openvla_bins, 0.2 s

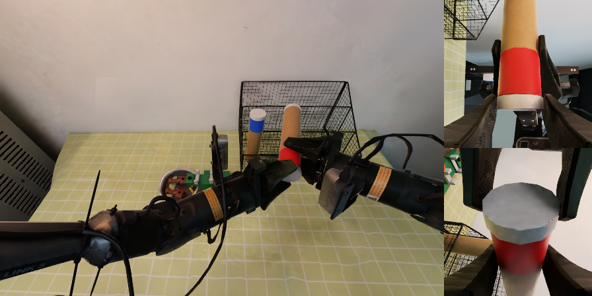R 141 8 384, -74 -34 57, -20 -71 -68, 41. L 116 50 345, 91 -30 27, -2 -69 -72, 42. Camera 548, -2 -69 -73

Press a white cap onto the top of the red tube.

128 128 128 128 127 128 0 126 128 127 128 129 130 143
